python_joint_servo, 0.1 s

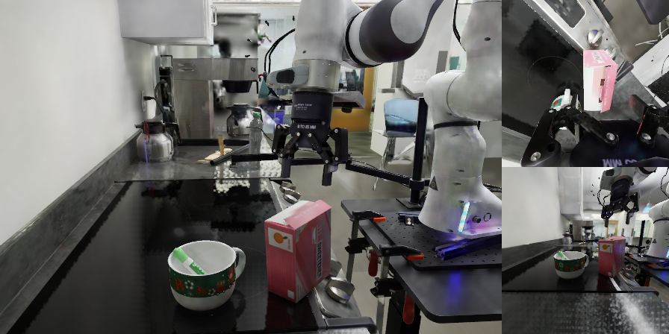R joints 4 -12 19 -146 18 143 -35, 433 197 205, 9 17 -98, -69 72 6, 88. Camera 581 823 424, -7 -96 -29, -100 7 0
arm.servo_j([0.064, -0.206, 0.330, -2.550, 0.307, 2.492, -0.610])
arm.gripper.move(0.088)

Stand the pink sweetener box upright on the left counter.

arm.servo_j([0.061, -0.188, 0.334, -2.542, 0.306, 2.498, -0.608])
